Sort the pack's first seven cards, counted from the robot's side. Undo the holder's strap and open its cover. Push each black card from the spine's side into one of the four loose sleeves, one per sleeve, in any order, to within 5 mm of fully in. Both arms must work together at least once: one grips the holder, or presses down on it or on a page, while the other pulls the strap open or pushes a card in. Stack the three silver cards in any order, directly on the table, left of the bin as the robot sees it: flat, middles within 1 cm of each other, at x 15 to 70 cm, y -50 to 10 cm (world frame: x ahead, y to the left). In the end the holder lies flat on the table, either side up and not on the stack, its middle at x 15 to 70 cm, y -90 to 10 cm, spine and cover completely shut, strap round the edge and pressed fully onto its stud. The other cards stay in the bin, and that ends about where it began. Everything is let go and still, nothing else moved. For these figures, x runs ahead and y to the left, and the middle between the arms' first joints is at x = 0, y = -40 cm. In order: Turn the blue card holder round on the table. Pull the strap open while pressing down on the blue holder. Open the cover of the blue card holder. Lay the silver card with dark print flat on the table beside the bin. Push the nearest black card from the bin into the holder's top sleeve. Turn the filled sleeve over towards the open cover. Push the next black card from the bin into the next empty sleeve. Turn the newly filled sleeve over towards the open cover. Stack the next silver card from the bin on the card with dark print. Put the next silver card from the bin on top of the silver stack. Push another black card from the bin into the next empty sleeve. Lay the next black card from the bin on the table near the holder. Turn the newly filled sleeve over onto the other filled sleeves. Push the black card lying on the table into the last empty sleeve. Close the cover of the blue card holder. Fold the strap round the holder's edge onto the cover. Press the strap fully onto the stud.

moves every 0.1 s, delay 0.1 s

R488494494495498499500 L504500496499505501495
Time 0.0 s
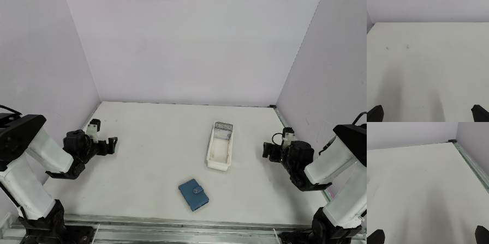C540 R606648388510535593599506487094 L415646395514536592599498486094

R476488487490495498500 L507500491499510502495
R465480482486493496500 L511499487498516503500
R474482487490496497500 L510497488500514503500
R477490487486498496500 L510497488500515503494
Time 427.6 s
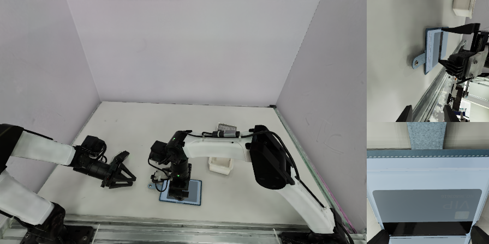C540 R501663341500600501513499599084 L456650342588548493548412497034

R491498504503500530504 L535502513500504500500
R490498503502499528500 L540502512
R490498503502499524500 L536501509503499500500
R490498503502499522490 L531502511503496500500
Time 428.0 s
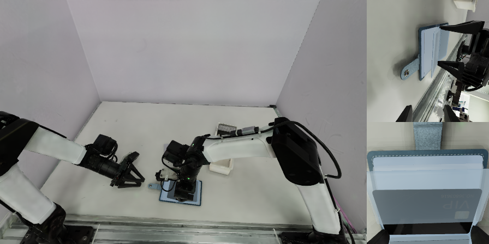C540 R501663341477597504514499599084 L467651341587547485547412494034

R492498503502499520490 L525504510502495500500
R495497503502499518504 L520505509501495500500
R496497503502499516500 L517504507501495501500
R497497503502499512490 L512504506501496501500
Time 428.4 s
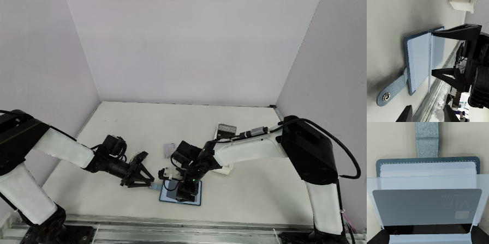C540 R500663341462592505514500599084 L474652342587547486547412495034

R498497503502499512490 L510504505501496501500
R499496503502499512504 L509505505501496501500
R499496503502499514500 L509505504502497501500
R499496503503499515490 L510505503502497500500
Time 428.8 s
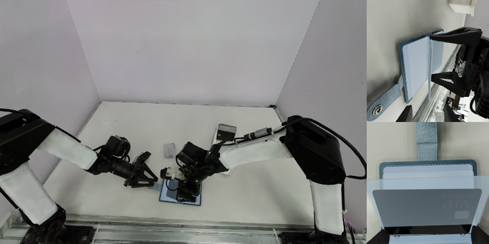C540 R500663341454589506514501599084 L477653343587547487547412495034

R499496503503499514490 L509505503502497500500
R499496503502499511504 L506504504502497500500
R499496503502499508500 L504503504
R499496503502499506500 L502502504
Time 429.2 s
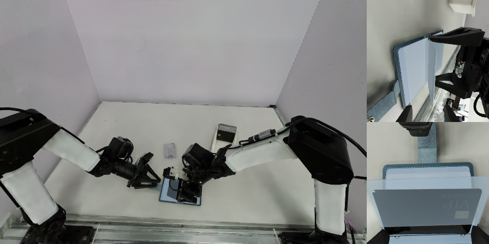C540 R499663341448585506514502599084 L479653343587547488547412495034

R500496503502500505490 L501503503
R500497503502500504490 L501504502
R501497503502500504504 L500504502
R501496503502500504500 L500503502
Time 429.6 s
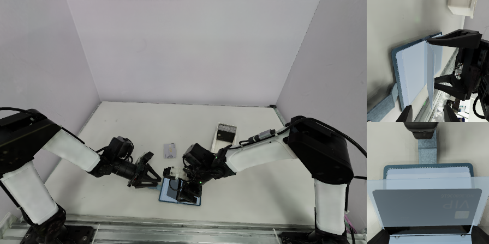C540 R499663341447585506514502599084 L479654343588547489547412495034

R501497503502500504490 L500502502
R501497503502500503490
R501497503501500502504
R501497503
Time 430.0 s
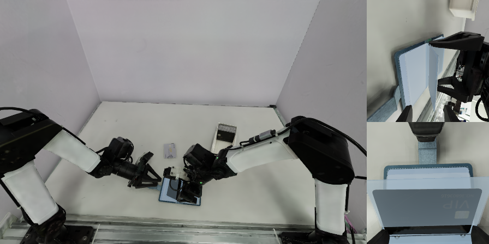C540 R499663341446584506514501599084 L479654344587548491547412495034

R501497503501500502490
R501497503
R501497502501500502504 L508501497
R501497502 L515502496499499500500
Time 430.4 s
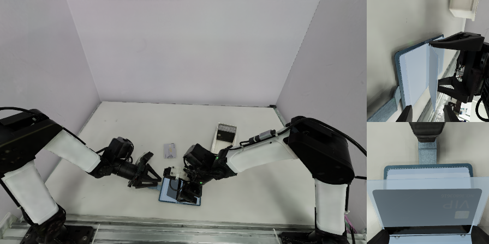C540 R499663341446584506513501599084 L479654344587548490547412495034

R501497502501500502490 L522502496
R501497502 L524500500
R500497501501500502504 L524499504501497499500
R500497501 L525498508502497499500
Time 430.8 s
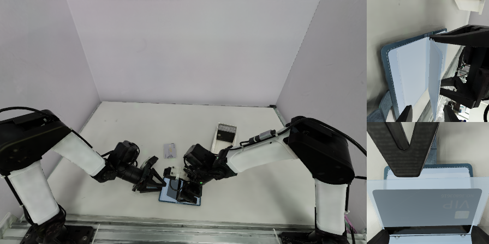C540 R499663341445584506513501599084 L485657339586549488549413497034

R501497502501500501490 L525497510503497498500
R501497502 L525496512504497497500
R501497502501500501504 L521496511503498497500
R501497502 L519496511503498497500
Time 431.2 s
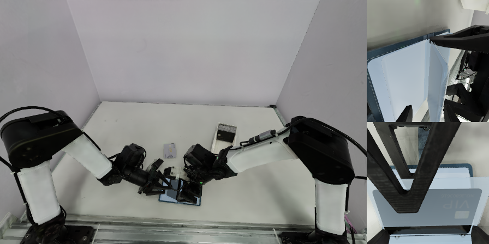C540 R499663341445584506513501599084 L490659339586549488549413497034

R501497503501500501490 L513497511503498498500
R501497503 L509498509502498498500
R501497502501500501504 L506500508
R501497502 L505502508
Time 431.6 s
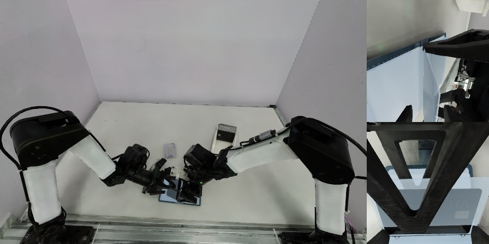C540 R499663341445583506513501599084 L493659340587548489548412496034

R501497501501500501490 L504504507
R500497501 L503506506
R499496501501500501504 L502506505
R497495501 L501506504
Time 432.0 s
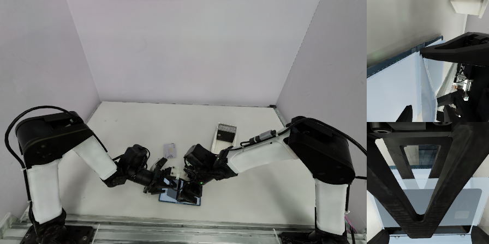C540 R499663341445583506513501599084 L494659341588546490545411494034

R495494502501500501490 L500506504499498503500
R494493502 L500506503499499503500
R494493502501500501504 L500506503499499503500
R494493502 L499505501499499503500
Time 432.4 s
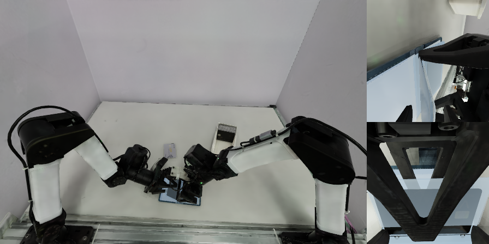C540 R499663341445583506513501599084 L494659341589545490545411494034

R495493502501500501490 L498505500499499503500
R495493503 L497505499499499503500
R495493503500500500504 L497505499499499503500
R495493503 L497505499
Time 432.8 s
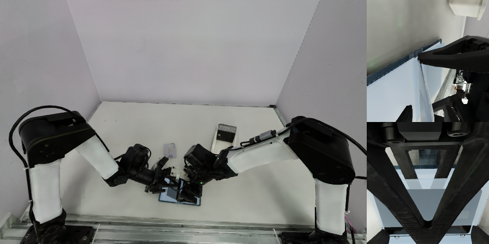C540 R499663341445583506513501599084 L495659342588546490545411495034

R495494503500501501490 L497505499
R496496501 L497505499
R496497502501501502504 L497505499
R496497502 L497505499
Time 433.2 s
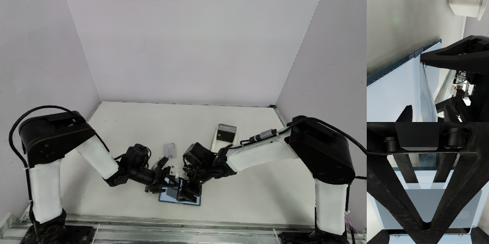C540 R499662341446584506513501599084 L495659342588546490545411495034

R496497502501501502490 L497505499
R497497502 L497505499
R497497502501501502504 L496505499
R497497502 L497505499
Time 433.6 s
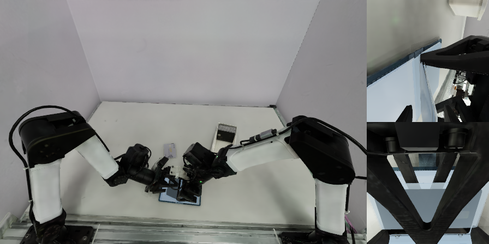C540 R499662341446584506513501599084 L495659342588546490545411495034

R497497502500500502490 L497505499
R497497501 L497505499
R497497501500500502504 L497505499
R497497502 L497505499
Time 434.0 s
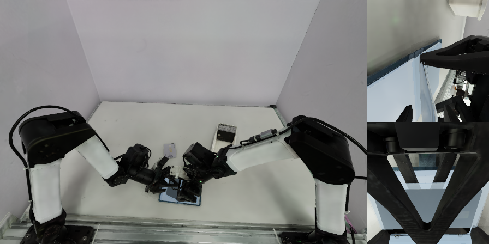C540 R499662341446584506513501599084 L495659342588546490545411495034

R497498502501500502490 L497505499
R497498502 L497505499
R497498501501500501504 L497505499
R497498501 L496505499
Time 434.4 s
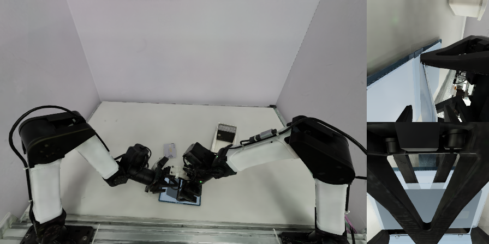C540 R499662341446584506513501599084 L495659342588546490545411495034

R497498501500500501490 L496505499
R497498502 L497505499
R497498502500501501504 L497505499
R497498501 L496501499
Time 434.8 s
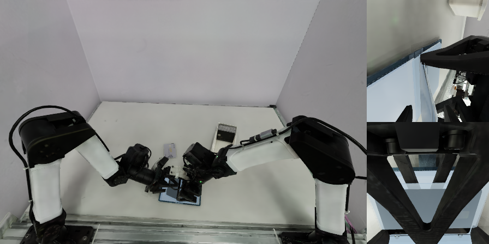C540 R499662342446584506513501599084 L495659342588546490545411495034

R497498501500500501490 L496498499
R498498501 L493497499499499503500
R498498501500500501504 L491496499499499503500
L489495499
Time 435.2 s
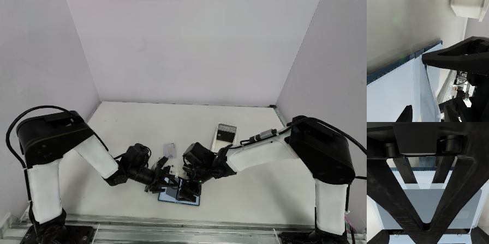C540 R498661342444583507514501599084 L494659342587548491548412496034

R500500499500499500490 L488494498500501502500
R501501499 L490492498501501501488
R503503498500499498504 L492490498501502500488
R505505497 L495489498502502498481
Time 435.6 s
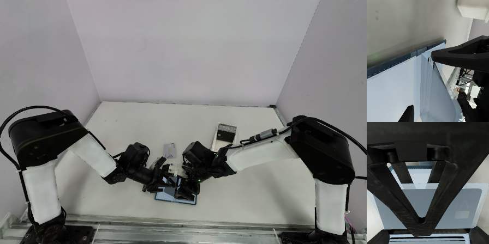C540 R496660343442581508514500599084 L492659342586551491551414497023

R507506495499499497490 L496490499502501498488
R508507496499499496490 L496492499501501498481
R508507496498499496504 L495495499500500499487
R508507496498500496490 L495496499499500499494
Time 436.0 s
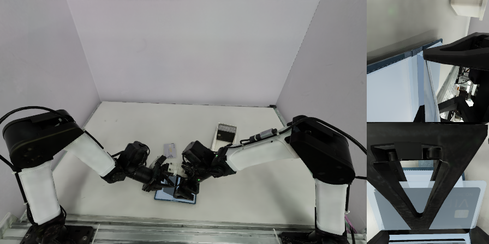C540 R496660343442581508513500599077 L492658342585552491552415496003

R508507497499500496500 L498492499500501497500
R507507497499500497500 L500489500501501496500
R507506497499500497500 L502489500502501495500
R506505498 L503489500502502495498
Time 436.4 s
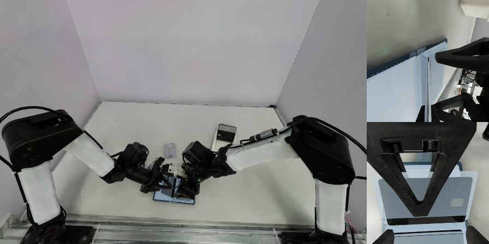C540 R496660342443582508513500599074 L490659341584553491553415497003

R505505498 L504490501502502496498
R504504498 L505491502502501496498
R503503498 L504492502502501497498
R503503498 L504492502502501497498
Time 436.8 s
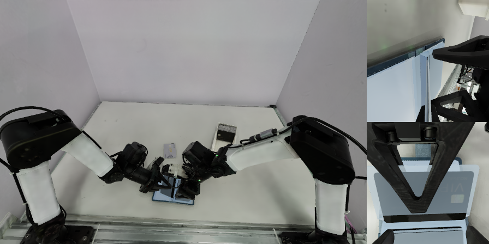C540 R497661342443582507513500599074 L490658341585552491552415497003

R503503499 L504493502502501497498
R503503499 L504493502502501497498
R504504498 L504494502502501497498
R503504498 L504494502502501498498
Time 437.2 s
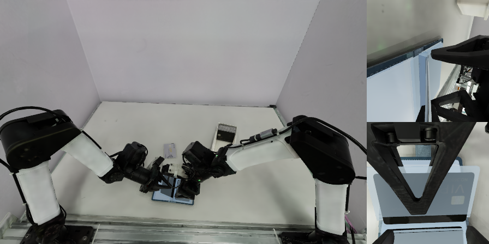C540 R497660342443582507513500599074 L490658341585551491551414497003

R504504498 L503495502
R504504498 L503496502
R504504498 L503496502
R504505498 L503496502
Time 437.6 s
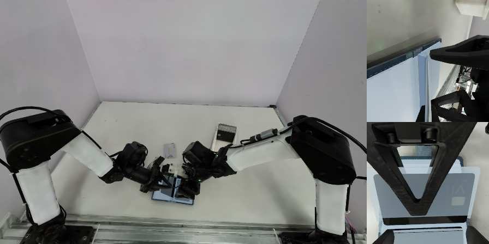C540 R497660342443582508513500599074 L490658341585551490551414497003

R503504498 L502496502
R503504498 L502496501
R503504499 L502497501
R503504499 L502497502
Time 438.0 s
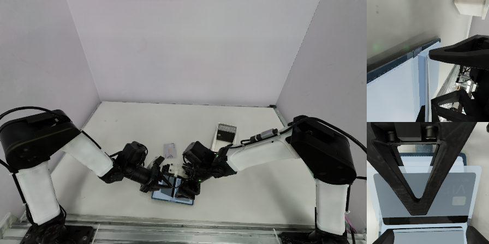C540 R497660342443582508513500599074 L490657341586551491551414496003

R503504499 L502497502
R502504498 L502497501
R502504498 L502498501
R502504499 L502498501
R503504499 L502498501
R503504499499500498520 L502498501
R503504499499500498520 L502498501
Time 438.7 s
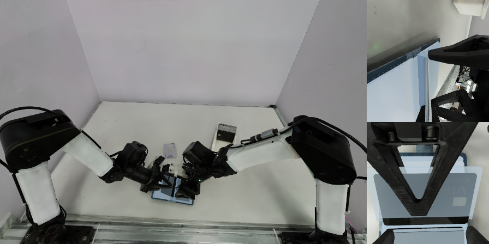C540 R497660342443582508513500599079 L491657341586551490551414495003

R502504498499500498514 L501498501
R502504498 L501498501
R501504498
R501504498
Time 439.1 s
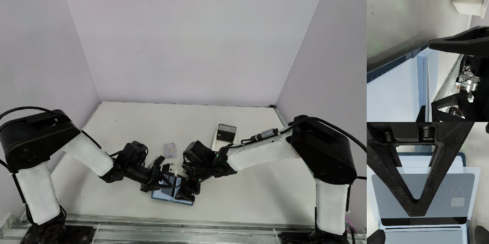C540 R497660343443581508514500599093 L491657341586551490550414495003

R501504498
R501504498
R501504498
R501504498
R501504498
R501505498
R502505498
R502505498
R503502498
R505500497
R508496497
R510493497
R514485497 L501503501
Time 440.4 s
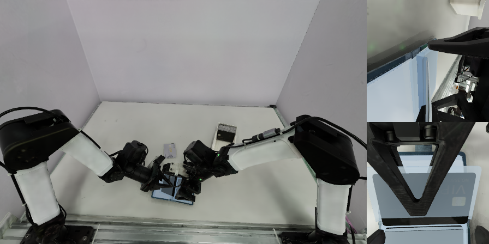C540 R498659342443582508514500599093 L491656341586550491549413495003

R515478497 L501504500
R517465498500500501491 L502506498
R518455500500500503491 L502509496
R511460502501500504494 L498513494498501504498
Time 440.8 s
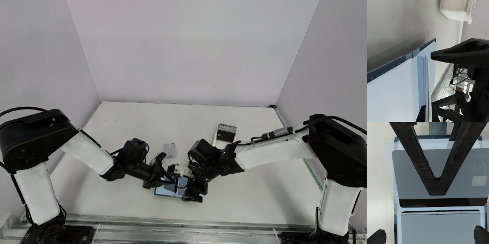C540 R507654339449586506513501599085 L495651344589545493544411493003

R511456503502500506482 L496520490496501506498
R513456502502499506482 L495525488495500508498
R509463502501499506488 L493526488495500509498
R510465516503501504491 L492526488495500509514
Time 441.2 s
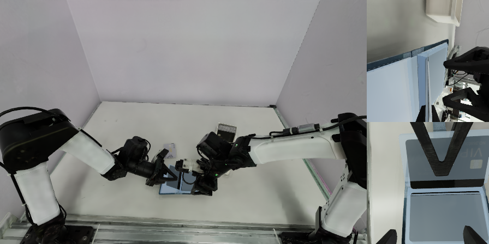C540 R514646339450586506514501599066 L497649344590542493542410491003

R510472529504502501492 L489526491494499510510
R510476535505502499495 L488525491494499510508
R507472544507503499494 L488524491494499511512
R504471548510503499494 L488522491495500511513
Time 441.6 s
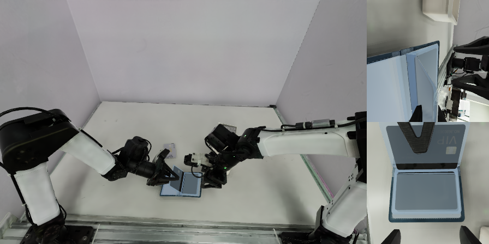C540 R521643346457590508517499598057 L497647344591541493540409491020

R506475551510503497500 L487522491494500511509
R510480553510504495494 L490527488493500512515
R512483554510504493494 L493532486491500513515
R513482555510504493500 L496533485491500513510
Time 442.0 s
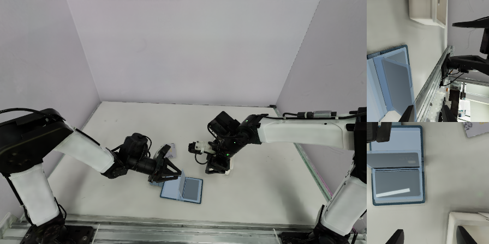C540 R527642357464592514521494598050 L499644345592539494538408488039

R513482555510503493494 L498535485491499513505
R513482556510504493495 L498539487491498514500
R514483556510504493500 L497542489491497515500
R514484555511504493494 L501543492492497516500
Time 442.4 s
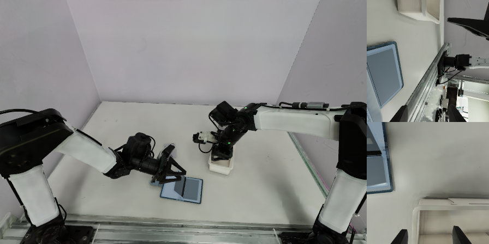C540 R535640371477595520524486596044 L504641342593537491536407489043

R515484556511504493494 L504544493493497518500
R516484556511504492500 L506546492493497519500
R516483558511504492494 L507548491493496523500
R517484558511504492494 L506553491492496526500
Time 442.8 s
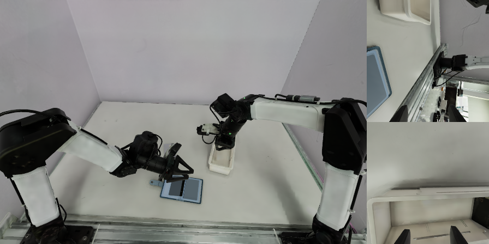C540 R541639384488596525526479594036 L512637342593537491535407487043

R518485557511504492500 L506556491492495528500
R519487557511505491494 L504559492492495530500
R519488557512505491495 L501563492492495531500
R519488557512505491500 L499564492492495532500
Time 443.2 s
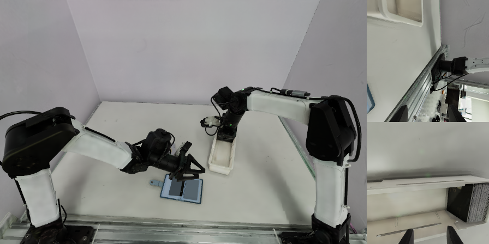C540 R547639395499596529527472592029 L520636341590542492541410487043

R520492557512505491494 L491562493493495529500
R521493558512505491494 L484560493493495527500
R521496558512505491500 L478558493493496524500
R514493545510504494500 L468546495493497521493
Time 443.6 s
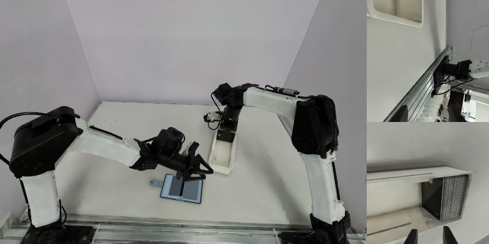C540 R554642408511594533527465590024 L524637341587548493547413489043

R507490532509503497500 L461532495494497517493
R500486521508501500500 L447530497494498515492
R496483518509501501500 L436531497495498514500
R495483518509501502500 L428542498494499514500
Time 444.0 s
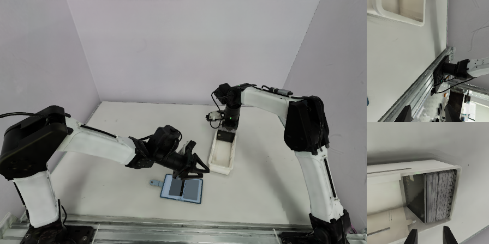C540 R558643411516593534526463589024 L518632342588547494546412490034

R494483518509501503500 L443551494493500516500
R494485517508501503500 L458552489493502516500
R495490513506500503500 L458548488494503515500
R497495509504500502500 L446547488494503514500
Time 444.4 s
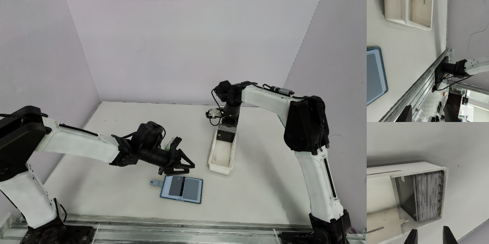C540 R557639414515591539527458587024 L509632343588547495546412491034

R498500504 L448547490494502514500
R500501502 L445545490493502513500
L457545486493503514500
R501502500 L447549484491503514500
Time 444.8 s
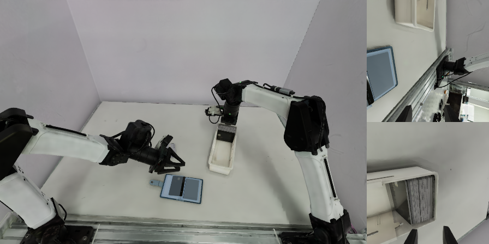C540 R556639416514590541528457586024 L498632346589545497544411489034

R501502499 L441547486491502514495
R501502499 L434547485491502513495
R501502499 L447546483490503513500
R501502499 L461546478489504513500
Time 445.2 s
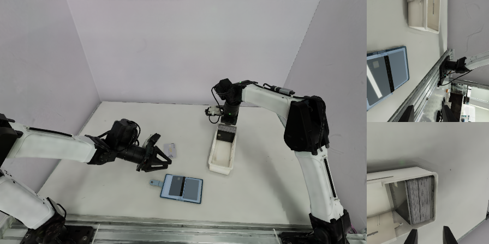C540 R556639416514590541528457586024 L485632349590544500544411487030

R501502499 L461551476488505512500
R501502499 L450556477487504511500
R501502499 L453555478487503512500
R500502499 L453552477487503510500
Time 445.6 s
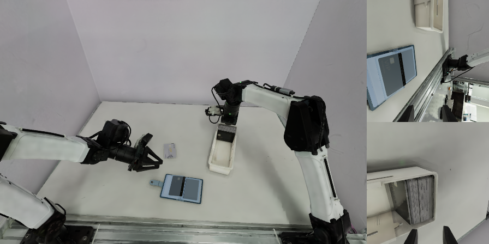C540 R556639416514590541528457586024 L477636351590544500544411488030

L464546472487505509500
L461546471486505508500
L460546473485504508500
L462545471485504508500
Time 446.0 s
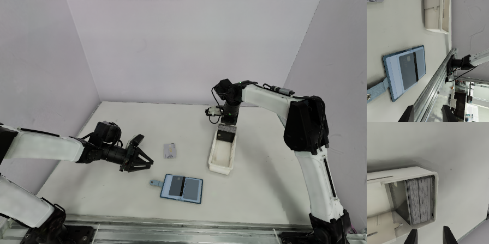C540 R556639416514590541528457586024 L470638352590543501543411485030

L466546468483504508500
L471546465482505508500
L475545464481505508500
L477542464481504507500
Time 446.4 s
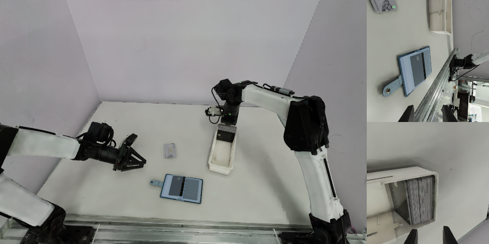C540 R556639416514590541528457586024 L464640354590544501543412482030

L478539465481504506500
L479537466481503506500
L479537465480503506500
L483534465481503506500
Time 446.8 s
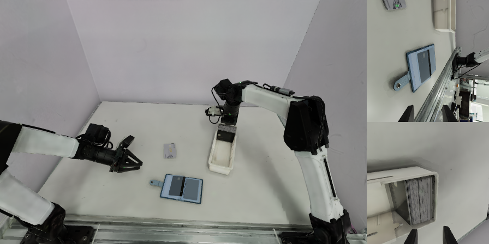C540 R556639416514590541528457586024 L461642354590544501544412482030

L486532465481503505500
L489530466481503505500
L490529466480503505500
L490529467480502505500
